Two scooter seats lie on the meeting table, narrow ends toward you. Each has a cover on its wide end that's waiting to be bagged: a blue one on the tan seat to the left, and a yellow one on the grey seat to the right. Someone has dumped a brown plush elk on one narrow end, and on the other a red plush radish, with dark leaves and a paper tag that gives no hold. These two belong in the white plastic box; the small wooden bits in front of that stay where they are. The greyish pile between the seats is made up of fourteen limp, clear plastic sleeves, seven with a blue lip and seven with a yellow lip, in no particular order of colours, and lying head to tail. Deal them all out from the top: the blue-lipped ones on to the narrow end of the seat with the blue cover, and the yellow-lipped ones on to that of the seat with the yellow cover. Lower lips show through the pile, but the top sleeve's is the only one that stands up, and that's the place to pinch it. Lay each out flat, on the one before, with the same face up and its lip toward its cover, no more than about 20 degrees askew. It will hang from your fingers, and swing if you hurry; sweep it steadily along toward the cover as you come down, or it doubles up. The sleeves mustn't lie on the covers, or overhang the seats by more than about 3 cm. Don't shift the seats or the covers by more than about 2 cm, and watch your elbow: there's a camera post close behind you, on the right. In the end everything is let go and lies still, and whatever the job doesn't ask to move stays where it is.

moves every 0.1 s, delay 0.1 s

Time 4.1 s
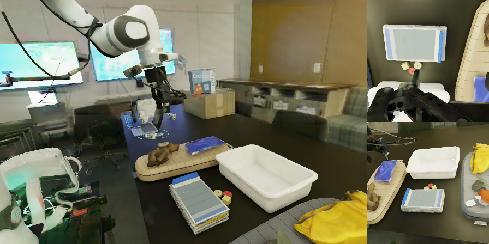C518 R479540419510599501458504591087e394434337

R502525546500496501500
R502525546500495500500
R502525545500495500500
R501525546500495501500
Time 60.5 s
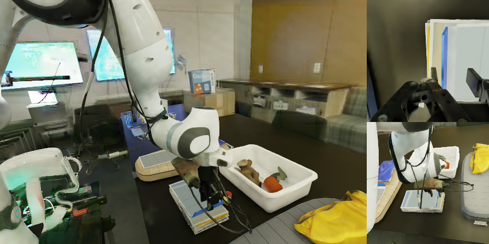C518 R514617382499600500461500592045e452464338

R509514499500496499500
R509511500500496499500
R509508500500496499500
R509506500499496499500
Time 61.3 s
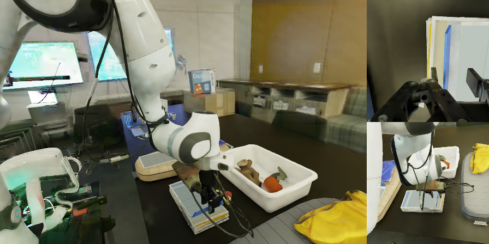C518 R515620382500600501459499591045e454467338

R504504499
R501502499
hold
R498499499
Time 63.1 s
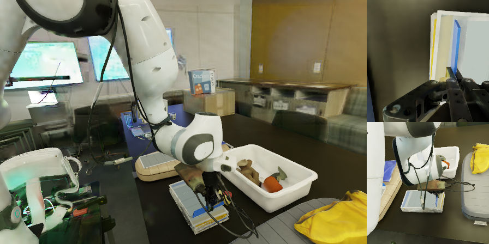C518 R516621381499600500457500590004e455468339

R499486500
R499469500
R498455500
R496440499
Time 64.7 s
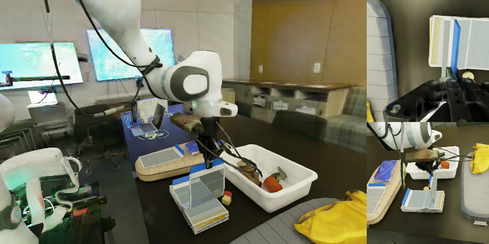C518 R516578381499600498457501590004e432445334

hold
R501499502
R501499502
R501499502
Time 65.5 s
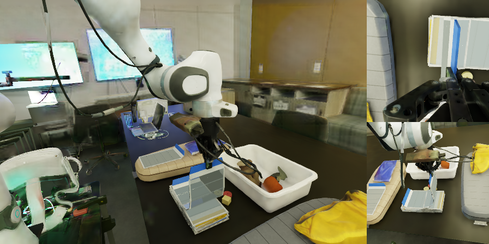C518 R516578382499600500457500590004e431445334

R497491502500497500496
R493483505501494501496
R486469510501488502496
R480458513500484503496
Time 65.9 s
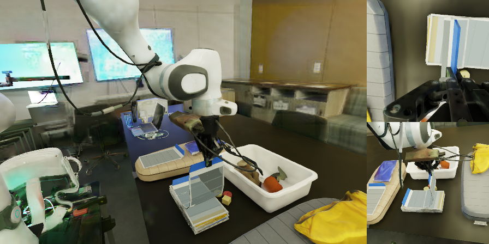C518 R516576383499600501454499589004e430444334

R472449515499480503496
R467445517498478504496
R464451518498479504496
R463457518498480504496
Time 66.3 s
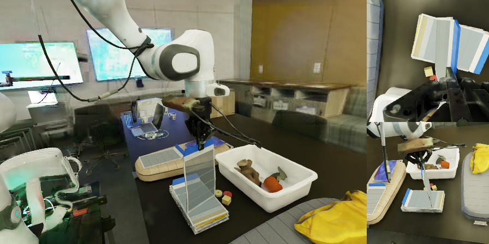C518 R509563390497600503437496578004e421440335

R462468519499481504496
R461476521499482504496
R460483523499482504496
R460487525499483504496
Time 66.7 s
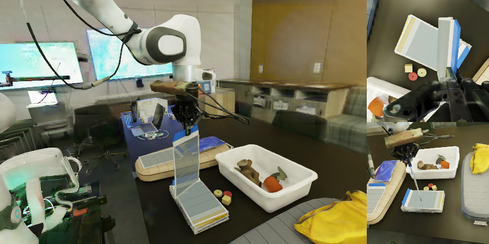C518 R499553397495600502423495564004e411436337

R460490525499483504496
R460492525499483504496
R461493526499483504496
R461493526499483504496
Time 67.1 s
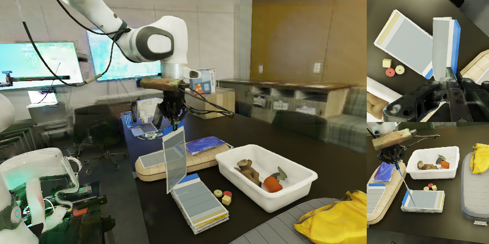C518 R487552406492600501413492549004e406435339

R461492527499483504496
R461492527499483504496
R461491527500482504496
R461491527500482503496
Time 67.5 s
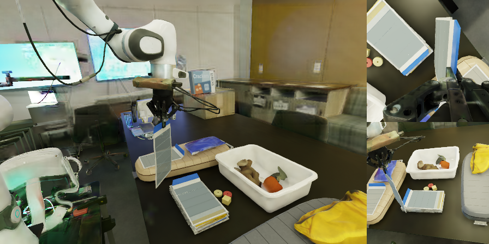C518 R476551415489599500406490533004e403435341

R461491527500483503496
R462491527499483503496
R462491527499483504496
R462491528499483504496
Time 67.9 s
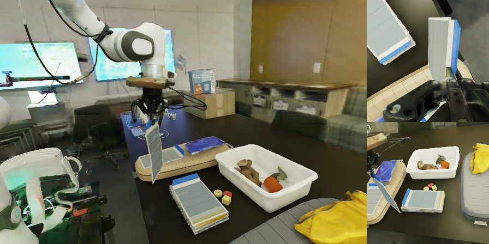C518 R464551424487599499402488516004e401435342

R463490530500483504496
R463489532500483504496
R463488534500482505496
R464488535500482505496
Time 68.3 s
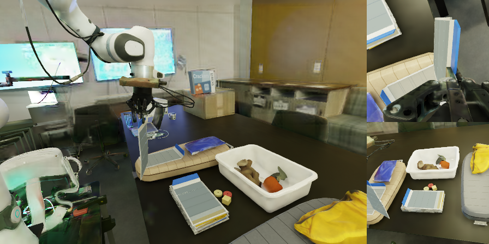C518 R453550431487599497401487499004e399435343

R465489536500482506496
R466491537499483506496
R469493538499482506496
R471496539499482505496
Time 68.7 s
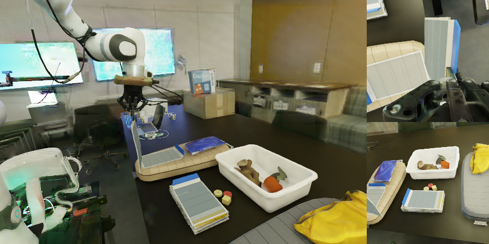C518 R440549440485599496403484481004e400436345

R477502542499482505496
R482507544499482505496
R494516544499487503496
R504522544499492502496
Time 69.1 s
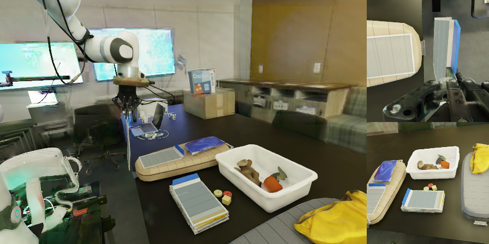C518 R431550450484598494408483464004e407438349

R517529541499497501496
R526533539499500500496
R533535536500502498496
R536537534500502498496
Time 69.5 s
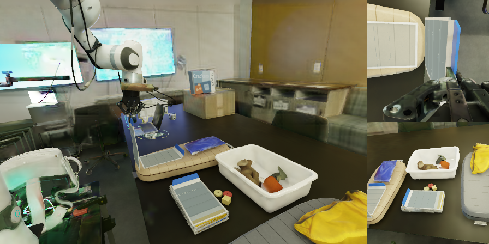C518 R434558458484598493411482458004e418444356

R537537532501503497496
R538539530501503497496
R537539529500503496496
R537539528500503496496
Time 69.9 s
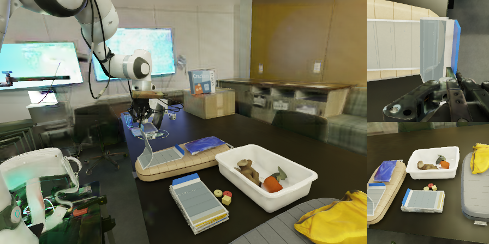C518 R444567464486599494411485457004e427451361

R537539528500503496496
R538540528500503496496
R539541528500503495496
R539542527500502495496
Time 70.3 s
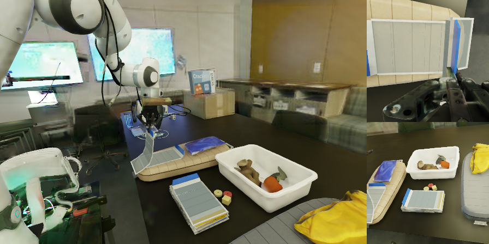C518 R453576469488599496410487457004e433459366

R539543527500502495496
R539544527500502495496
R540544527500502495496
R540545527500502494496
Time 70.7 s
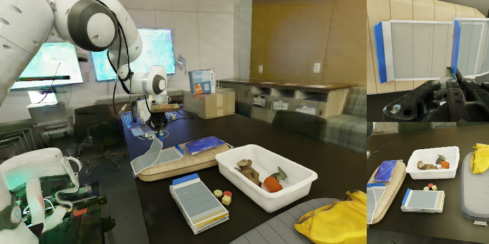C518 R462585473491600497410490458004e438467371

R540546526501501494496
R541547526501501494496
R539545524500500495496
R536542522500500495496
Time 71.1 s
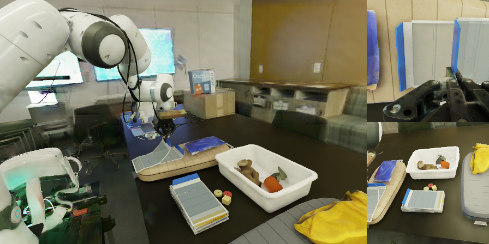C518 R472595478494600499409494459004e441477376

R532538520500500495496
R525530516499500495496
R522527514499499495496
R520525512499499495496
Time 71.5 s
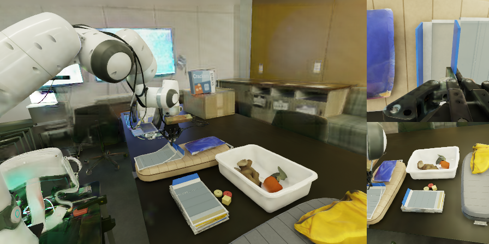C518 R478601482495600501409496460004e443485379

R519524510498499495496
R518524508498499496496
R516524507498500496496
R515524506498500496496
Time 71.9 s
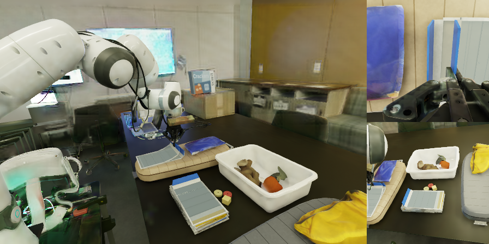C518 R481604484496600502409497459004e444489381

R515524505497500496496
R515524505497499495496
R513522504497499496496
R511520503497499496496
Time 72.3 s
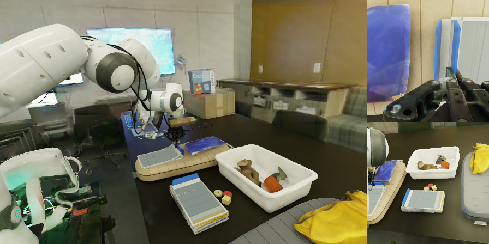C518 R483606485497600502409498460004e444492382

R509518501497499496496
R509516500497499496496
R508516500496499496496
R508516500496499496496
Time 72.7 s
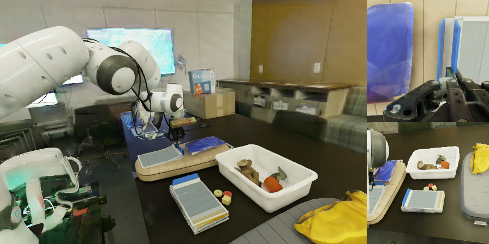C518 R484607486497600502409498459004e444493383

R507514500497500497496
R506509500498501498496
R505503499
R503499498
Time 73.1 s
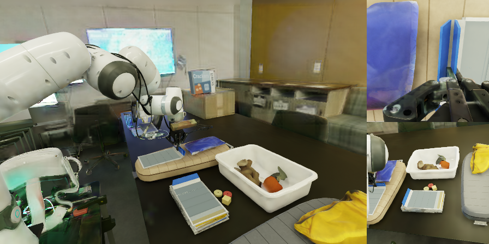C518 R485611486500600500409500458004e443497384

R501497498
R500497499
R499498499
R499498499
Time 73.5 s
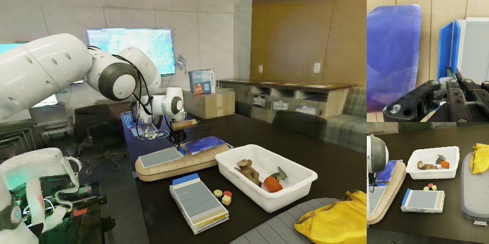C518 R486611486500600500409500459004e443497385

R498498499
R498498499
R498498499
R498498499
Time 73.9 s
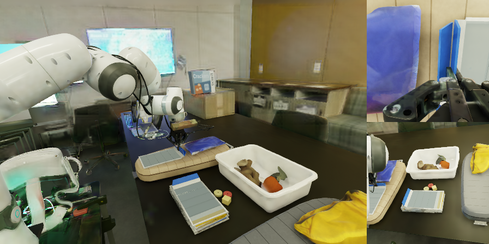C518 R486611486500600500409500459004e443497385

R498498499
R498498499500500500520
R498497499500500500520
R498487499500499500519
R498477498500499500509
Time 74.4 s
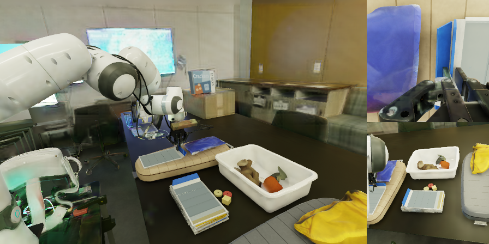C518 R486610486500600500409500460018e443497385

R498468493499507501522
R498463488499514501522
R499470476499521502521
R499479464500524503511
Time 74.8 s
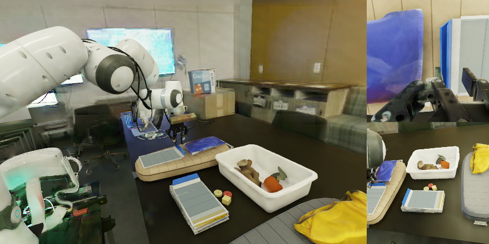C518 R488601486503600500406503467038e442491383

R500492455500526504500
R501500451501527503500
R501506452502527502500
R500508453502528502500
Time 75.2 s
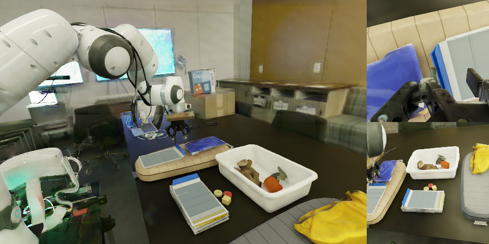C518 R489598475502600498400501493045e443482378

R499507454503528502500
R499505456503528501500
R500504456503528501500
R500504457503528501500
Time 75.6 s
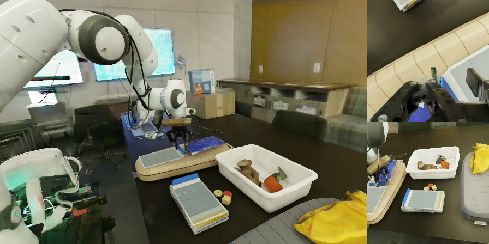C518 R491601462501600497402502521045e443475372

R500504457503527501500
R501504458503527501500
R501504459503528501500
R501504459503528501500
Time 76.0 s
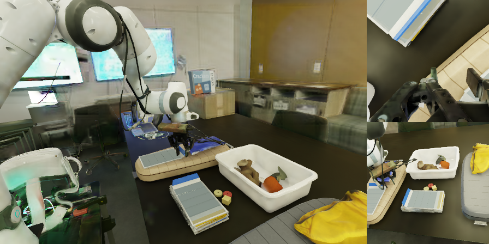C518 R493603449501600497412502547045e443469368

R501506461503528501500
R501508461504528500500
R501513464504528500500
R501517466504528500500
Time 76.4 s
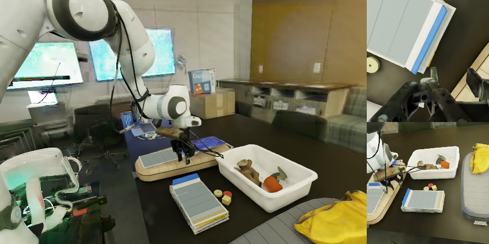C518 R494605437500600497429502570045e442465364

R500523474503526500500
R499524483503524500500
R499523491503520500500
R498523500503514500500
